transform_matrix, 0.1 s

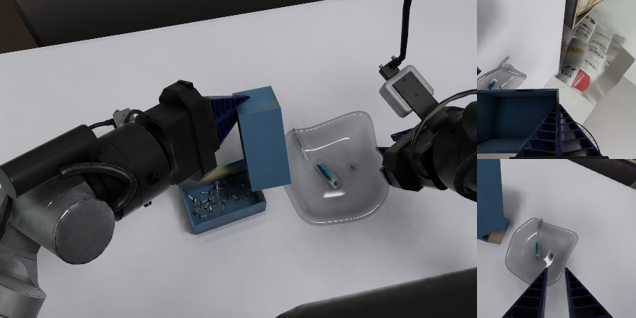R 351 -211 140, 47 24 -85, 46 -89 0, 26. L 435 -33 176, 48 -77 -43, 68 2 73, 3. Camera 142 36 872, 30 -7 -95, -21 -98 0
right matrix: 0.756 0.455 0.470 0.351 0.388 -0.890 0.238 -0.211 0.526 0.003 -0.850 0.140; gripper: 0.026
left matrix: 0.552 0.684 0.476 0.435 0.642 0.015 -0.767 -0.033 -0.532 0.729 -0.431 0.176; gripper: 0.003

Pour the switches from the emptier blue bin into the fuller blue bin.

right matrix: 0.756 0.454 0.471 0.351 0.387 -0.891 0.237 -0.211 0.527 0.003 -0.850 0.140
left matrix: 0.610 0.653 0.448 0.437 0.672 -0.127 -0.730 -0.046 -0.420 0.746 -0.517 0.187; gripper: 0.000
